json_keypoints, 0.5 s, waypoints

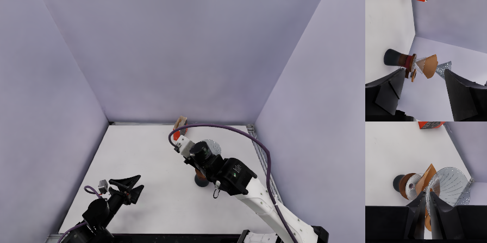R 280 -97 328, 75 26 -60, 62 -58 52, 4. L 211 168 216, 92 -34 -20, 23 6 97, 66. Camera -46 -31 876, 69 1 -72, 2 -100 0
{"right": {"points": [189.6, -129.1, 400.5, 272.4, -90.2, 321.9, 287.6, -104.5, 334.7]}, "left": {"points": [100.6, 209.2, 240.0, 220.8, 170.6, 257.7, 200.6, 165.8, 173.9]}}

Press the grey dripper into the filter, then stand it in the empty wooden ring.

{"right": {"points": [187.5, -131.6, 383.3, 271.8, -91.3, 307.2, 284.2, -103.4, 317.3]}, "left": {"points": [100.4, 209.5, 238.6, 220.5, 170.7, 256.9, 200.7, 165.9, 173.1]}}
